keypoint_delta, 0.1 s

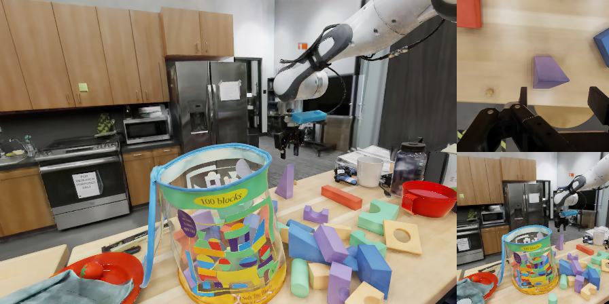R 226 254 802, 0 100 -1, -87 0 -50, 66. Camera 437, -2 27 96, 100 7 0

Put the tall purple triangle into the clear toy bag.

R497550504496499499504500504
